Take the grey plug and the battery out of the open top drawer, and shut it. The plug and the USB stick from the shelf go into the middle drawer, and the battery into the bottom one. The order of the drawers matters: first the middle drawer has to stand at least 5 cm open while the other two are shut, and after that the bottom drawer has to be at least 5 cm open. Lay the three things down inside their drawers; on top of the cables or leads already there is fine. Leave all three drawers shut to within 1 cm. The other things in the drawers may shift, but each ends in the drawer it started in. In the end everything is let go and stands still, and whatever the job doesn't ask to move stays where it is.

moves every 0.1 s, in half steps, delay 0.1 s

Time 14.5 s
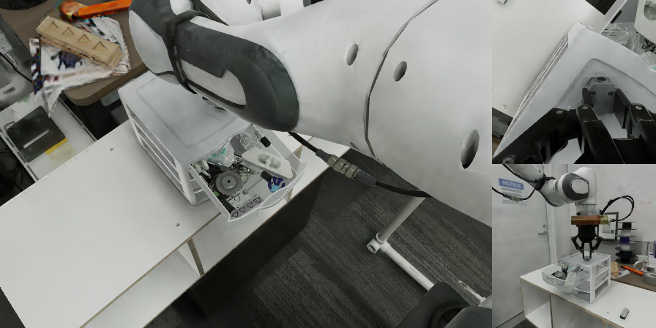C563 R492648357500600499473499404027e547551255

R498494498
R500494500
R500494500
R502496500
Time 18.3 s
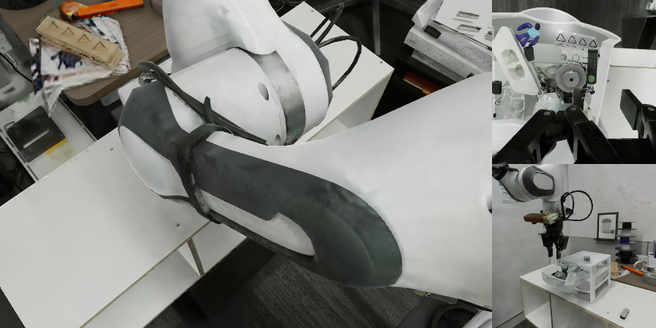C563 R490645320498600494428494431044e559537234

R501538449503520504493
R500528467503514504500
R497528484503508504500
R495526495503504504500
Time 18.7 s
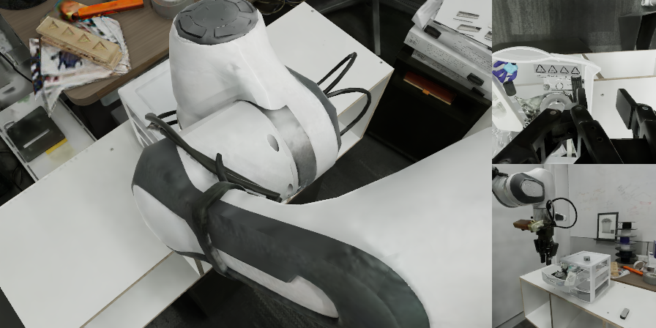C563 R491651311497600494422494438036e562535231

R492526499
R488524502
R487522504
R485522507
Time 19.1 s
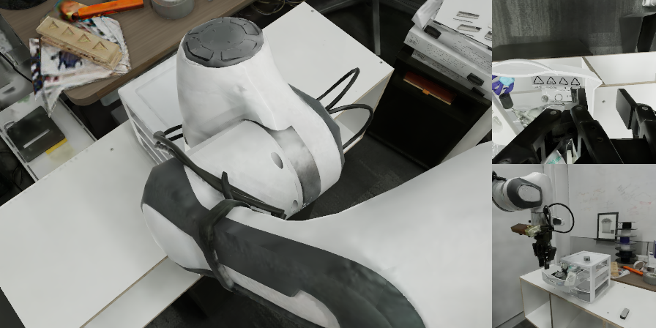C563 R492655310497600494421494439036e562535231

R483522507
R483524507
R481524509
R482518511
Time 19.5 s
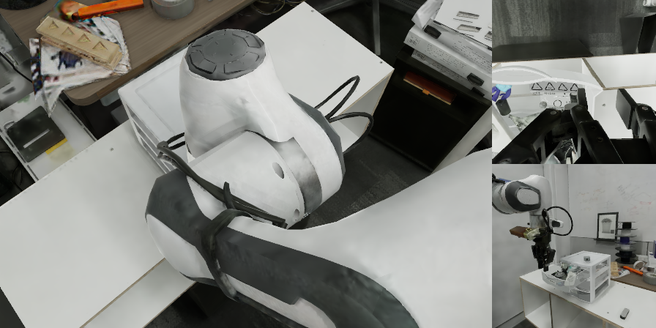C563 R492657309497600494421494439036e562535231

R480514514
R480510514
R480508514
R480508514
R480508514
